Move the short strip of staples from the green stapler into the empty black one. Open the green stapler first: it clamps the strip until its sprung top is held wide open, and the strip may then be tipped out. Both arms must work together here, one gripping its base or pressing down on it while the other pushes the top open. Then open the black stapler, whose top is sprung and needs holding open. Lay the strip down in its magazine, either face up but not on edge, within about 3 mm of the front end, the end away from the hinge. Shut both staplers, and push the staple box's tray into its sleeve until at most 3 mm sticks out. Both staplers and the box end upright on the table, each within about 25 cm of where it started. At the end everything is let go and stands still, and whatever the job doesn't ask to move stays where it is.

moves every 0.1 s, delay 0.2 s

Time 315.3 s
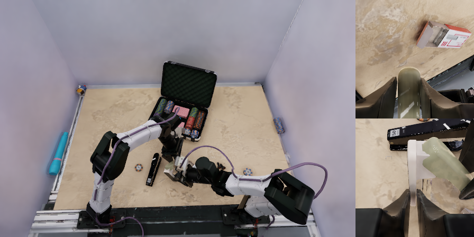C556 R496736328413544521526507596009 L500740348540590485588457479028

R495502493476513507492 L499496516523490495490
R495503494477513507492 L498497516523490496490
R496504495477513507492 L498498516523491496490
R496504496479512506492 L498498515522491496490
R497504496481511506492 L498498514522490496490
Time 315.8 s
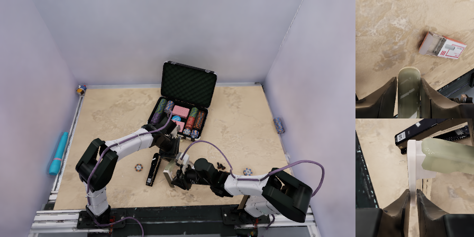C556 R494736324413544520537534586009 L499739351546589507588457479028

R499504498487508504492 L498496512520491497490
R500503499493505503492 L498493511519492498490
R501502500497504502492 L499493510515494499490
R502502500499503502492 L500495508512495500490
R502503500 L500497506509496500490
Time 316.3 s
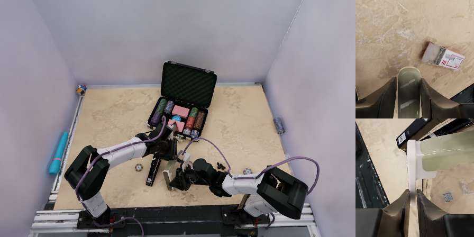C556 R493737323413545520542548576009 L498738353548584525588457479028

R503503500 L500498506508496500490
R502502500 L500498505507496500490
R502502500 L500497505507497500490
R501501500 L499497505506497500490
L498497505504497500490
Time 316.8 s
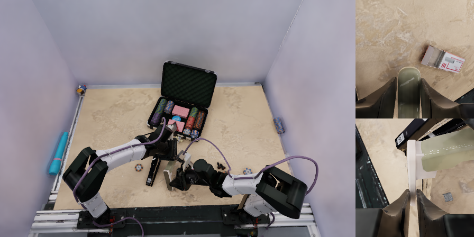C556 R493737323413544521543549575009 L499738354547583530588458478028

L498499504502498500490
L499500503
L499501502
hold
hold
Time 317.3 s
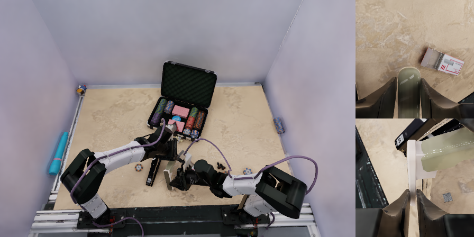C556 R493737324412543522543549575009 L499737354547582533588459477028

R501498499500499499492 L501501500496501501490
R501495499 L502501498492503503490
R503492501507496497492 L503497496487506504490
R504489503514493495492 L504494495483508505490
R506488505520490493492 L504493493481509504490
R506489507523488492492 L502492492479509504490
R505491507524486491492 L501495491479508504490
R505493509525485490492 L500497490478508503490
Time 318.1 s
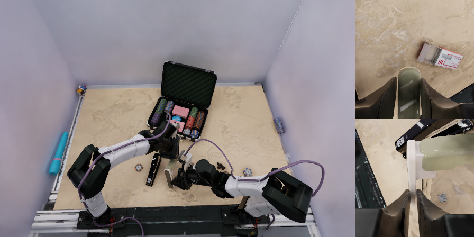C556 R495734325412542524541538583009 L501736353544588518589461476028

R505496509525485490492 L499499489478508503490
R504496508526484490492 L499501487477508503490
R504496508526484490492 L499501485476508504490
R504496508526483490492 L498501483476508504490
R503495508526483490492 L497501482476508504490
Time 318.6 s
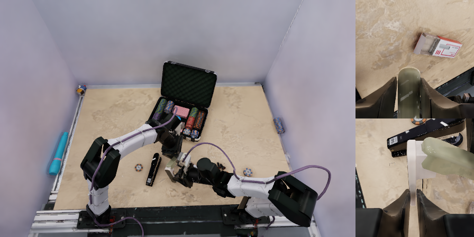C556 R497734329413542526533509594009 L502736352540592497589461475028

R502495509526482490492 L496500482476508504490
R501494509526482491492 L496501480475508504490
R501494509526482491492 L495501479474509504490
R499494507524482492492 L494501479474508504490
R498493506522483493492 L493500479475508504490
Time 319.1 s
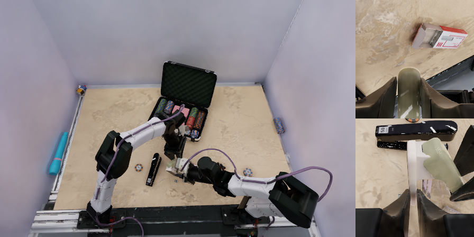C556 R499734333414544527519479596009 L503738349533591476589461475028

R496493503516486495492 L493498481480506502490
R495493500510488497492 L493496485484504501490
R494493498506490499492 L493495488488502500490
R494493498504492499492 L494495490490502499490
R494493497502493500514 L494496491491502499490
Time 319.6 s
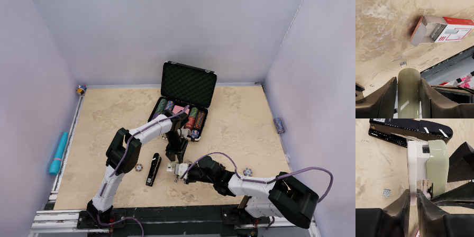C556 R500734335414544526509462592009 L503739346528588463589461475028

R494493497502493500512 L494496492491502499490
R495494498502494500511 L495496492491501499490
R498497500501497499500 L498495491492500499490
R502501501 L502491489493500499490
R503503501 L505490490495500498490
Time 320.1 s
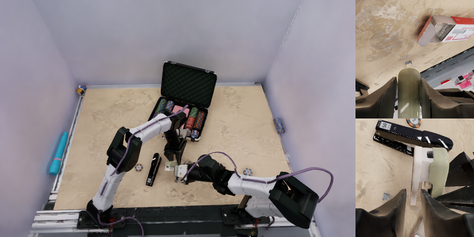C556 R498732334412542521502459591020 L500741346526587459589462475028

R511497498 L505493493497500498490
R516491496 L503497495
R517488496 L501499497
R517491493
R516501491497500498500
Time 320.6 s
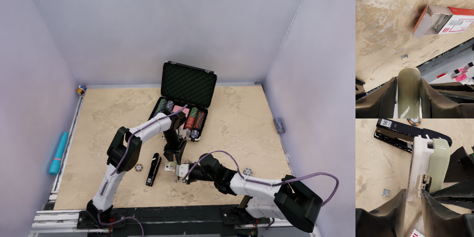C556 R501728335412541523504458591020 L501738345529585455588458477028

R516506490496500496500
R514506491497500497500
R513506492497500497500
R512506493497500497500
R512506493497501497500
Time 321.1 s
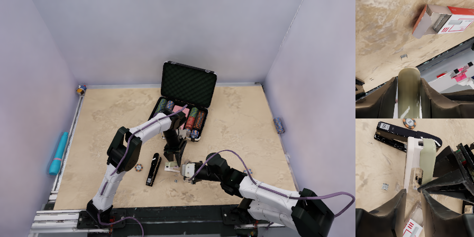C556 R505724333412541522503458591020 L501738344529585455588458478028

R510505493497500497500
R508506494498500498500
R505507496498500498500 L501499502
R503507498 L501499502
R503507498 L501499502
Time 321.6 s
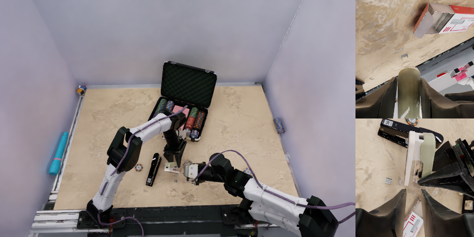C556 R508723332412542522503459591020 L501739344528585454588459478028

R502506499 L501499502
R502506499 L501499502
R502505499
R502505499
R502505499
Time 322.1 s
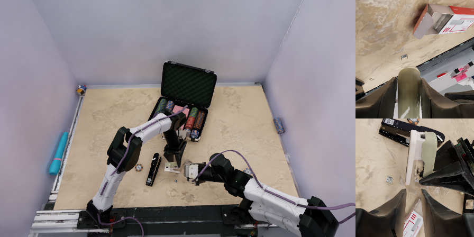C556 R508724331412543522502459591020 L501739344528585455588459478028

R502505499
R502505499
R502505499
R501504499
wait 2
L500492501503501499490
L500485501506502498490
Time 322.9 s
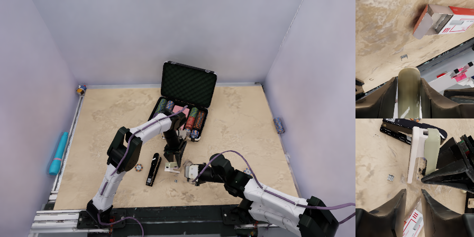C556 R509725331413544521502460592020 L501739344528585455588459478028

L499471503511504496490
L498460504516505494490
L497468503514505495490
L490473509515506495490
L484481515517507495490
R498501501496508500513 L475489523519509495490
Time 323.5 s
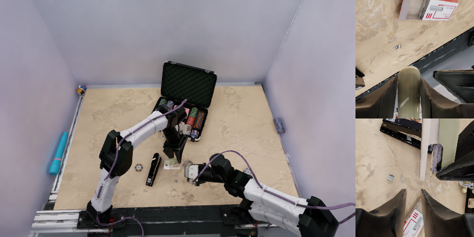C556 R509725331413544521502460592020 L502724346534589469584457468028

R497503501493515499513 L469491530521509494490
R495504501489521499509 L467492538523509493490
R495504503488525499500 L466494544525509492490
R496501508488529500500 L468500543525510492490
R496497510489531501500 L471505541526511492490
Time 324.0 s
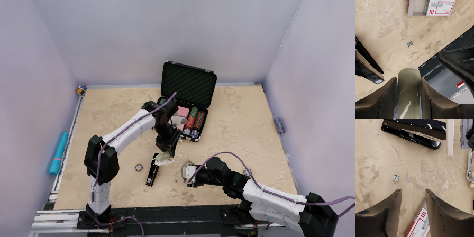C556 R507729328417549526511468594033 L492717352538591487578460452028

R494491512489531502500 L473510541526511492490
R493488512490532503500 L476513542527511492490
R494489512489532502500 L478516543528511491490
R495492509489531501500 L479518544529511491490
R496493509489531501500 L480519545530511490490
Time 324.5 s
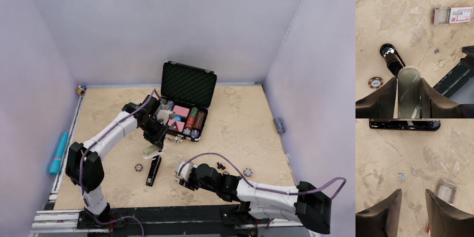C556 R505732329431558544542482589033 L479719362546588508569470434028

R496494508489531501500 L482518546531512489490
R497495507489531501500 L485519546531512488490
R497495506489531500500 L486519545531513487490
R497495505489530500500 L491524541529512488490
R498496504489530500500 L494527537528512489490
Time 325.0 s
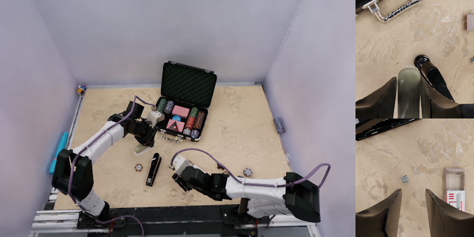C556 R503733329449567553568493573033 L469728371555579526561484422028

R499497503489530499500 L500528530523510491490
R500498502489530499500 L504526525520509492490
R500498502490529498500 L506526523516507493490
R501498501490529498500 L505532520513505494490
R501498501490529497500 L503527516509504496490
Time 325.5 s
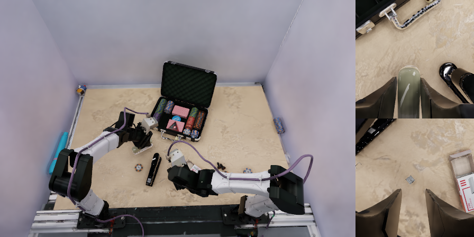C556 R501735329465576555586502552033 L468737376562570535554495416028

R501498501490529497500 L501518514507503497490
R502498500490529497500 L501507514507503497490
R504499500490528496500 L501504513506502497490
R505499500489528496500 L500506510504502497490
R505500500488528496500 L499507508503502498490
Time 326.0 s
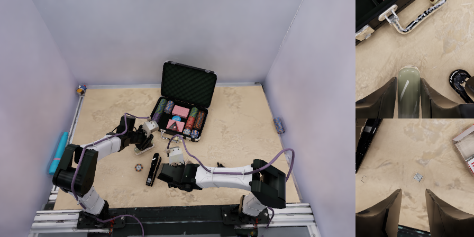C556 R498737329484584551597505522033 L469742378564567538553498415028

R506503499487528496500 L499508506502502498490
R507506498487527496500 L500506503
R508504497490520496500 L501503501
R508503497492516496500 L501502499
R507501497494513497500 L500503498
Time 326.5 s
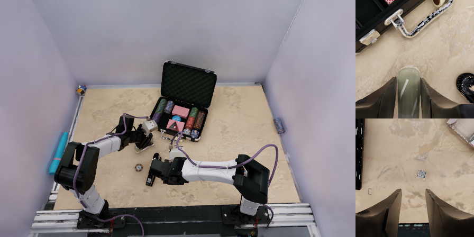C556 R496741329499591542600504492033 L468743380566564539551500414028

R506502499494512497500 L499503498
R505503500495511497500 L499503498
R505503500495511497500 L499503498
R505500500496509497500 L499503498
R504497500497507497500 L499503498
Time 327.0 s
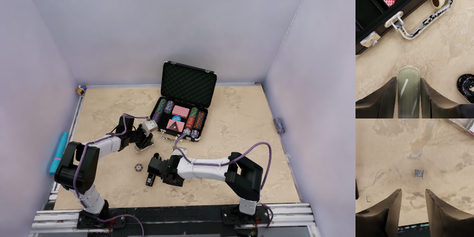C556 R497744328505593535598502479033 L469743380566564539551500414028

R504494501498504497500 L499503498
R504493501499503497500 L499503498
R505493501499502497500 L499503498
R506493501499502497500 L499502498
R505494501499501497500 L499502498
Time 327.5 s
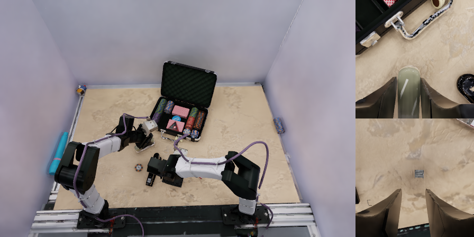C556 R497745328507594533597502474033 L469743380566564539551500414028

R506497500499501497500 L499502498
R505499499 L499502498
R503501499 L499502498
L499502498
L499502498
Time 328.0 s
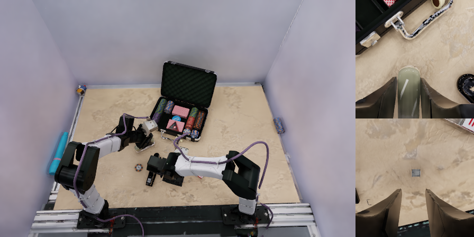C556 R498743328510594532596499473033 L469743380566564539551500414028

L499502498
L499502498
L499502498
L499502498
L499502498
L499502498
L499502498
L499502498
L499501498
L499501498
L499501498
L499501498
L499501498
L499502498
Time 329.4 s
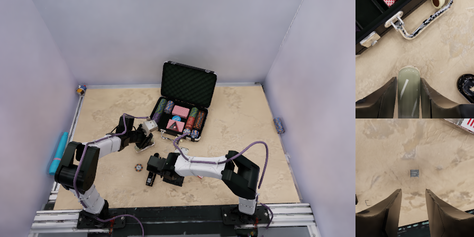C556 R498744328510594532596499473033 L469743380566564539551500414028

L499501498
R502502503 L499501498
R504504505 L499501498
R506506507500499500500 L500501498
R508509508 L500501498
R509512504499497498500 L500501498
R510515500499497497500 L499501499
R511514497499497496500
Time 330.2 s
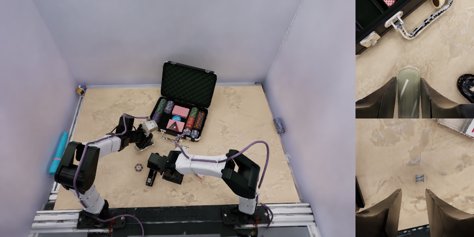C556 R497744332507594533596503471033 L469743380566564539551500414028

R511515496498497496500
R511516495498497496500
R511517495498497496500
R512517495498498496500
R511516495498498496500
